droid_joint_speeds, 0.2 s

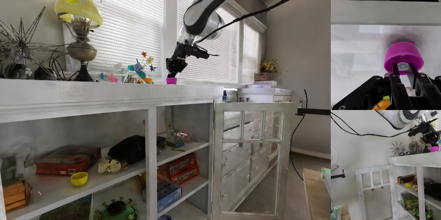R joints -36 2 27 -116 -1 151 1, 681 -114 43, 53 -9 -84, 17 99 0, 20. Camera 193 559 -35, 61 -78 -11, -79 -61 -1

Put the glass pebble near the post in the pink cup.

[0.01, 0.00, -0.01, 0.00, 0.01, 0.00, 0.00, 0.96]
